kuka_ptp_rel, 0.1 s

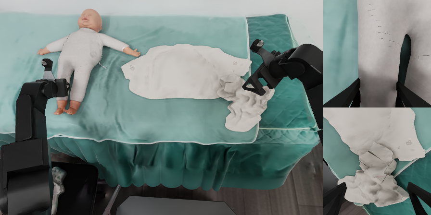R joints -51 31 34 -62 -54 39 76, 574 -234 143, 26 35 -90, 78 -63 -2, 99. L joints 35 -29 3 47 20 -18 -52, 577 484 32, 57 5 -82, 6 -100 -1, 43. Camera 189 19 738, 40 7 -91, 7 -100 -5

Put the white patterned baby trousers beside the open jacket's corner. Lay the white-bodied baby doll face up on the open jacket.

R: PTP_REL {A1 -0.07, A2 0.38, A3 0.15, A4 -0.30, A5 -0.51, A6 -0.26, A7 -0.05}
R: GRIP(99.8)
L: PTP_REL {A1 -0.09, A2 0.01, A3 -0.04, A4 0.07, A5 -0.04, A6 0.09, A7 0.05}
L: GRIP(0.0)
